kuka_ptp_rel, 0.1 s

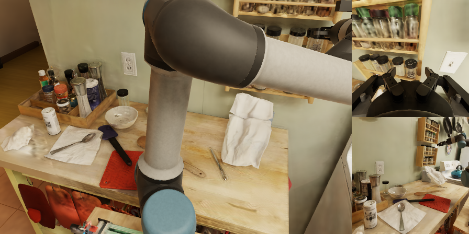R joints -240 -83 101 -151 -25 -44, 592 -318 460, 93 20 -32, 21 -98 0, 85. Camera -343 -120 739, 78 24 -58, 29 -96 0

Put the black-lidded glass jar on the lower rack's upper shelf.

PTP_REL {A1 -0.14, A2 -0.30, A3 -0.44, A4 0.94, A5 0.09, A6 -0.24}
GRIP(84.7)
